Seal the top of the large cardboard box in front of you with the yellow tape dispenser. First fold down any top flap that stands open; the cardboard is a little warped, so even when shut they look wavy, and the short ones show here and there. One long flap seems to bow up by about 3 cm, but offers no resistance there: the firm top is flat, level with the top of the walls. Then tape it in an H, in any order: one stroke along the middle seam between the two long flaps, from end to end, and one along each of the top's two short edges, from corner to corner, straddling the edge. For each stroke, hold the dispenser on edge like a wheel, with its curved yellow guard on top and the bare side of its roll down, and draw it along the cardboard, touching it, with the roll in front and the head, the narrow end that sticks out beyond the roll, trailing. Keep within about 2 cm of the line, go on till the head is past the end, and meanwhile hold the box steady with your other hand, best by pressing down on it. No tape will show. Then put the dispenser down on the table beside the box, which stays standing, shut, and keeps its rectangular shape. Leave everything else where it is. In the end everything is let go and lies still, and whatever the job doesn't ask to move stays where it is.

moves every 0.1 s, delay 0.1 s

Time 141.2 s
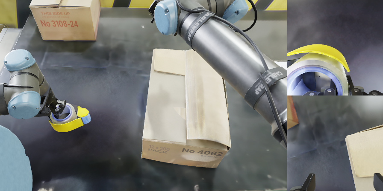C554 R521628420474591531589536472088 L419696367504600499401504489018

L524491521496485491490
L528489523495483491490
L532487524494482490490
L535485525493480489490
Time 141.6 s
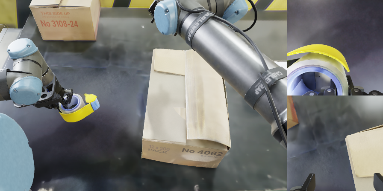C554 R521628420474591531589536472088 L429693374515599495406513469018

L538483526491478488490
L541480527489477488490
L544478527487476488490
L545476526485475489490
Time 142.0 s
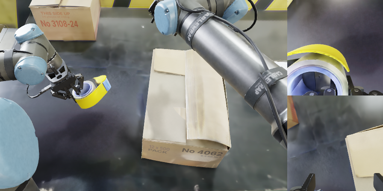C554 R521628420474591531589536472088 L443686383532594490421520442018

L547475526483474489490
L548473526482474489490
L549471524480475489490
L550470523479475490490
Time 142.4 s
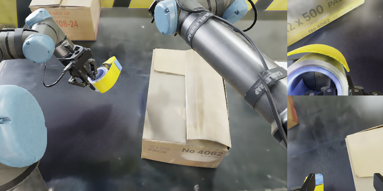C554 R521628420474591531589536472088 L461676392548586483447513416018

L549469522477475491490
L549469521476476492490
L548468520475477493490
L547468518474478493490
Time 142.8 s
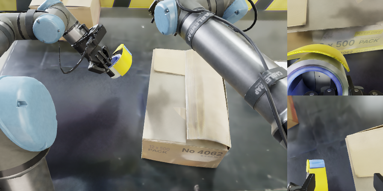C554 R521628420474591531589536472088 L479665399563574477476490403018

L545469517474479494490
L543470516474481495490
L541471515475483496490
L538472513475484496490
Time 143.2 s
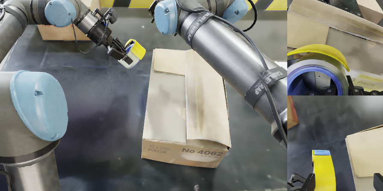C554 R521628420474591531589536472088 L496653405574561472499459409018

L535475512477485497490
L532477511478487498490
L529480509480489498490
L524482508482490498490
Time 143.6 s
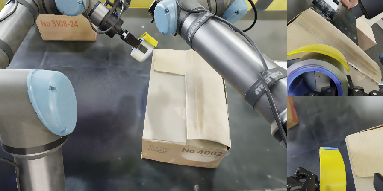C554 R521628420474591531589536472088 L508644408581550470513434426018

L520485507485492498490
L516488506488494499490
L512492504491496499490
L507496503495497500490
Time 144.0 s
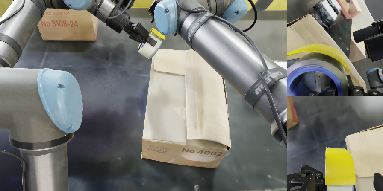C554 R521628420474591531589536472088 L515638410585543469518422441018

L503498502
L501500502
hold
hold
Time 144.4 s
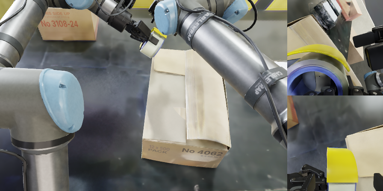C554 R521628420474591531589536472088 L517637410585543469520420443018

hold
R498504502501500500490
R497508503501500500490
R497508503501500500492
R497508502
R497508502
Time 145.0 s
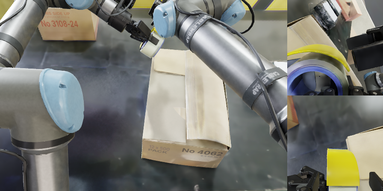C554 R520630421473591532589536472078 L517637411585542469520420443018

R497509502
R497508502
R497508502
R497508502
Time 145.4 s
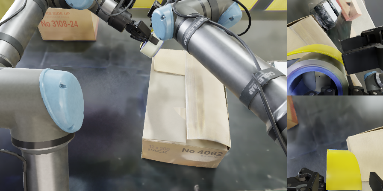C554 R519633422473591532589536473078 L517637411585542469520420443018

R498506502
R498506502
R498505501501500500500
R498505501
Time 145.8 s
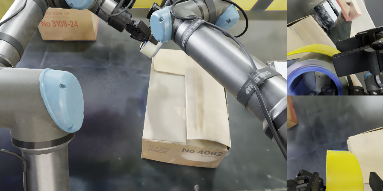C554 R519635422473591532589536473078 L517637411585542469520420443018

R498505501
R499503501
R499504501
R499503500
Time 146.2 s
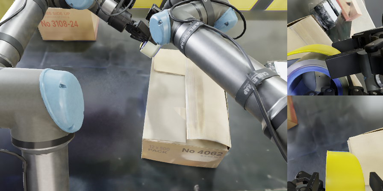C554 R518636423473591533589536473078 L517637411585542469520420443018

R499503501
R499503501
R499503501
R499503500
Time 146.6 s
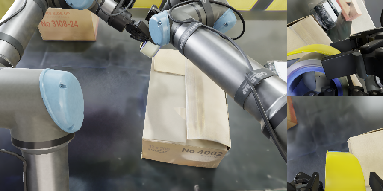C554 R518637423473591533589536473078 L517637411585542469520420443018

R499503500
R499504501
R498503501501500501500
R498503501
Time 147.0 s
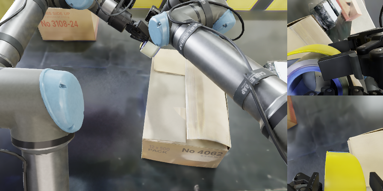C554 R518638424473590533589536473078 L517637411585542469520420443018

R499503500
R499502500
hold
hold
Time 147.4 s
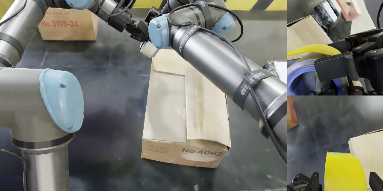C554 R517639424473590534589537473078 L517637411585542469520420443018

hold
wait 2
R500500500500501500460
R500500500500501500460
R500500500500500500460
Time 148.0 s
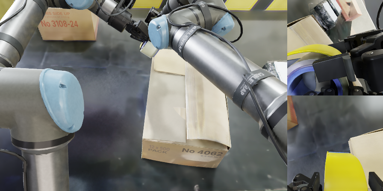C554 R517639424473590534589537473068 L517637411585542469520420443018

R500499500500500500460
R500499500500500500460
R500499500500500500460
R500499500500500500460
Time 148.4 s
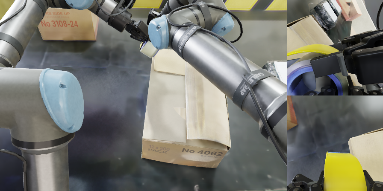C554 R517639424473590534589537473056 L517637411585542469520420443018

hold
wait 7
L500500500500500500518
L500500500500500500518
L500500499500500500518
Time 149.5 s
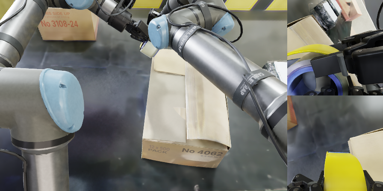C554 R517639424473590534589537473056 L517637411585542469520420443021

L500500499500500500512
hold
hold
hold
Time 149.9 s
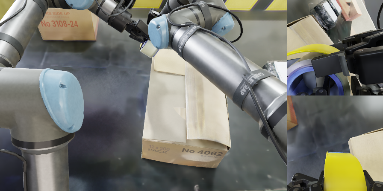C554 R517639424473590534589537473056 L517638411585542469520420443036

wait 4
L495498502
L490495504
L486493505
L486495505
L486496505
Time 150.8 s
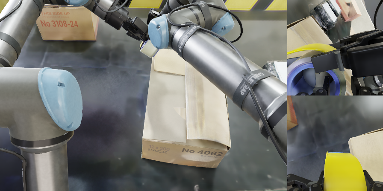C554 R517639424473590534589537473056 L514635411585542469520420443036

L485496506
L485496506
L485495506
R499501502502495500490 L486498503501501500500
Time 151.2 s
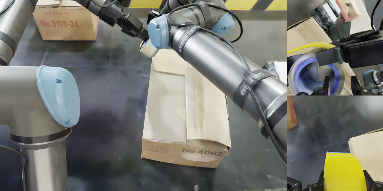C554 R517639424473590534589537473056 L509633413585542469520420443036

R499502505505490499490 L485501500503502500500
R498503507506486499490 L490507495507503499500
R498504507506486499490 L493510492509504499500
R498504507506486500490 L498512489510505499500
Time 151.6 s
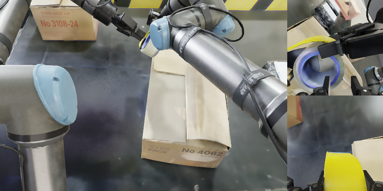C554 R517639425469588536592537486056 L504634413585543470517423439036

R498503507506486500490 L498512489509505499500
R498504507506486500490 L499512489509504499500
R498504506506486499490 L500511489509504499500
R498502507507487500490 L500511489508504499500
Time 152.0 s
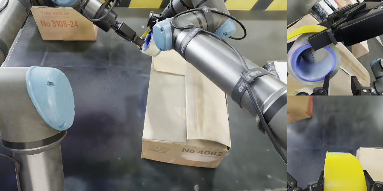C554 R516640428463585537593537506056 L504638409584545470512430429036

R498504506506487499490 L500511489508505499500
R498504507506486500490 L500512489509505499500
R498504507506486499490 L500512489509505500500
R498503508506486500490 L501512490509504499500
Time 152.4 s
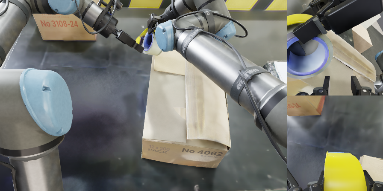C554 R515641430458583537590535525056 L504642405583547470507438421036

R498502507506487500490 L501512490509504499500
R498503507506486500490 L502512490509504499500
R498502507507486500490 L504512491509505499500
R498503507507486499490 L505513492509505499500
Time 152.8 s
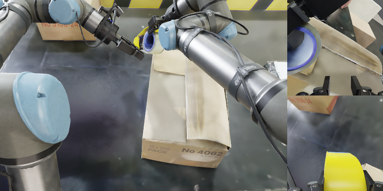C554 R515642432452580535584532543056 L504646401582549471502448415036

R498502507506487500490 L506513493510505499500
R498503507506487500490 L507512493509504499500
R498503507506486500490 L508512494509505499500
R498503507507486499490 L509512495509505499500
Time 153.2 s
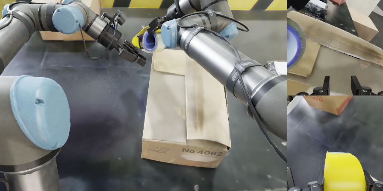C554 R514642435446578533576528559056 L507651399581551473496458409036

R498502507506486499490 L509512496509505499500
R498503506506486500490 L509512496509504500500
R498503506506486500490 L510512496509504500500
R498503506506486500490 L510512496509504499500
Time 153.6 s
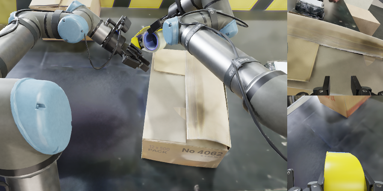C554 R513643437441575529564521574056 L510655397580553474490469406036

R498503507506487499490 L510512496508504499500
R499503507506486499490 L510512496508504499500
R499504507506487500490 L510511496508504499500
R499503505504491500490 L506508497506503499500
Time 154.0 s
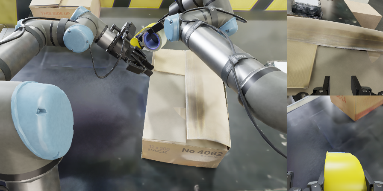C554 R513643439437574525550514585056 L514660395580555476485479403036

R499503504503492500490 L505507498505503499500
R499502504503492499490 L506507498505503500500
R499502504504491500490 L507508498506503500500
R499502504504492500490 L506509497505502500500
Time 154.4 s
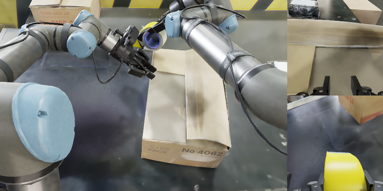C554 R512644441435573521540510591056 L516662394580556477481486403036

R499502503503493500490 L505507498505502499500
R499502504503493500490 L505506498504502499500
R499502503503494500490 L504505499504502500500
R499502503503494500490 L504506498503502500500
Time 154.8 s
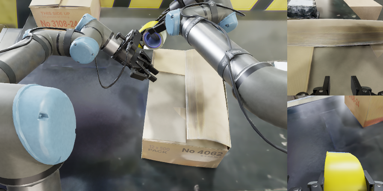C554 R512644442433572518532505595056 L518664394580556478478492403036

R499502503502495500490 L503506498504502500500
R500502503502495500490 L503506499503502500500
R500502502502495500490 L503505499503502500500
R500502502501496500490 L503504499
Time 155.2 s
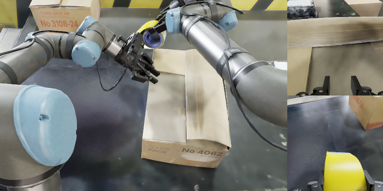C554 R512645443432572516525502597056 L519666393579557479476497403036

R500502502501496500490 L502505500503501499500
R500502502 L501505500
R500502501501497500490 L501505500
R500502502 L500504500
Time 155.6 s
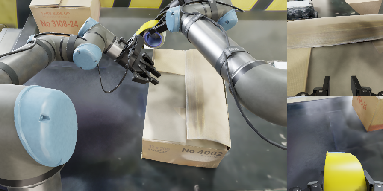C554 R512645443432572514521500598056 L520667393579557479475500403036

R500501502501497500490 L500504500
R500501502 L500505500
R499501501501497500490 L501505500
R500502501501498500490 L501505500
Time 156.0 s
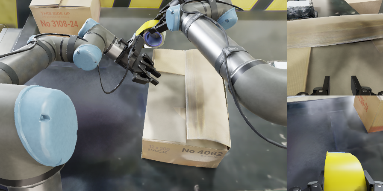C554 R512645444431571513518499598056 L520668393580557480475500403036

R500502501501497500490 L501505500
R500502502 L500505500
R500502502501497500490 L500505500
R500501502 L500505500
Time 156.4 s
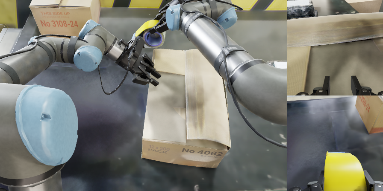C554 R511645444431571512515498599056 L520669393580557479475500403036

R500502501501497500490 L500505500
L500505500
L501503500
L500503500
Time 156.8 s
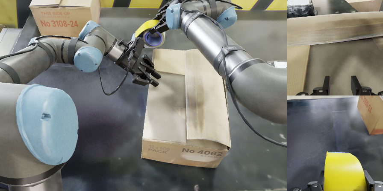C554 R511645444431571511512496599056 L520670393580557479475500403036

L500502500
L500502500
hold
hold
hold
hold
hold
hold
L500501500
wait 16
L500501500
hold
hold
hold
hold
hold
R503504500
R506509500
R511511499500500498490
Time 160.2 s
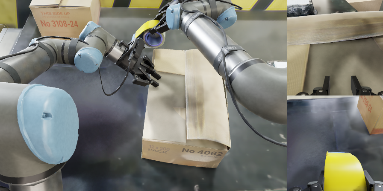C554 R512646445431571511512496599056 L520670393580557479475500403036

R513509499
R515506498500500496490
R516502498500500497490
R516502498500500496490
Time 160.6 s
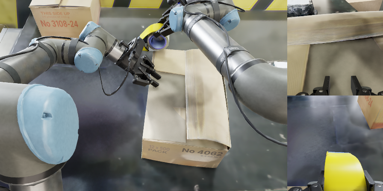C554 R517650444433573511512496599056 L520670393580557479475500403036

R516502498500500497490
R516502498500500496490
R517502498500501497490
R517502498500501497490
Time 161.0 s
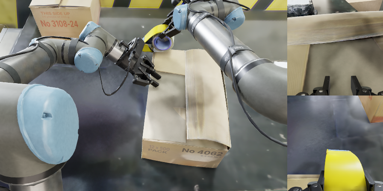C554 R522651443436576510512496599056 L520670393580557479475500403036

R516502498500500497490
R516501498500500497490
R516500498499500497490
R517499498
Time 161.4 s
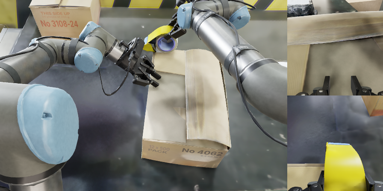C554 R528651443439578510512496599056 L520670393580557479475500403036

R517499498500500498490
R517499498
R516499498500500498490
R516499498500500498490
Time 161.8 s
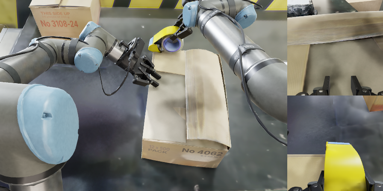C554 R534651442440580510512496599056 L520670393580557479475500403036

R516499498500500497490
R516499498
R516500498500500498490
R517499498
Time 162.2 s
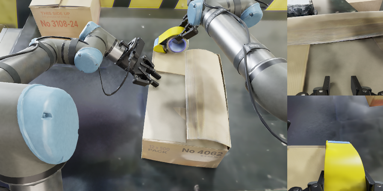C554 R539652441443581510512496599056 L520670393580557479475500403036

R517499498500500498490
R517499498500500498490
R516499498500500497490
R517499498
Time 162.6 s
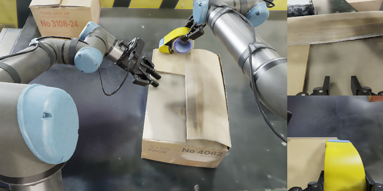C554 R545652441444583510512496599056 L520670393580557479475500403036

R516499498500501498490
R516499499500501498490
R516499498
R517499498500500498490
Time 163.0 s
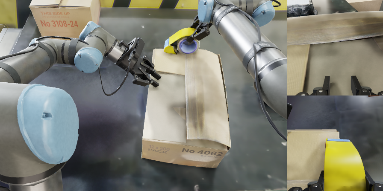C554 R551652440447584510512496599056 L520670393580557479475500403036

R517498498500500498490
R516499498
R516498498500500498490
R516499498
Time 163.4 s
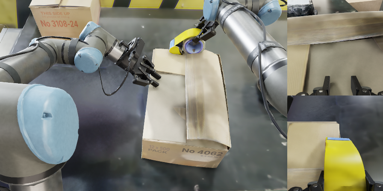C554 R557652439448585509512496599056 L520670393580557479475500403036

R516499498500500497490
R517499499
R516498498500500497490
R517498498
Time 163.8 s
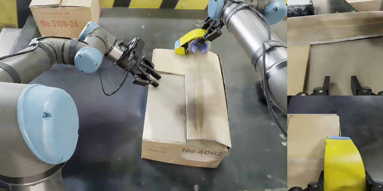C554 R563652439451587509512496599056 L520670393580557479475500403036

R516498498500500498490
R517499499
R516499499500500498490
R517499498500500497490
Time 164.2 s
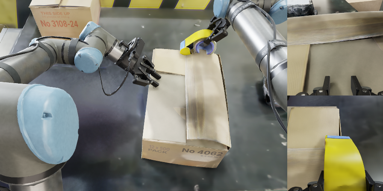C554 R569652438452587509512496599056 L520670393580557479475500403036

R516499498
R516498498
R516498499500500498490
R516498499
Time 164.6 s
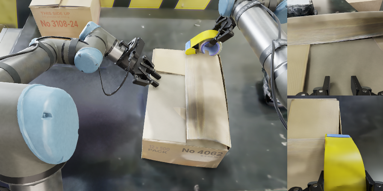C554 R574652437455589509512497599056 L520670393580557479475500403036

R516499499500500497490
R516500498
R516500498
R517499498500500498490
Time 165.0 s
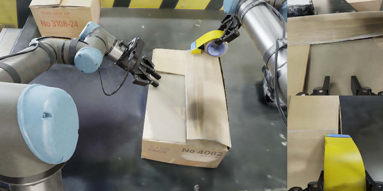C554 R580652437457590508512496599056 L520670393580557479475500403036

R516499498
R516499499500500497490
R516499498
R517499499500500498490
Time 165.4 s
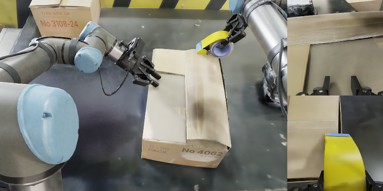C554 R585652436459591508512496599056 L520670393580557479475500403036

R517500498500501498490
R516500499
R516501498500500498490
R516500498
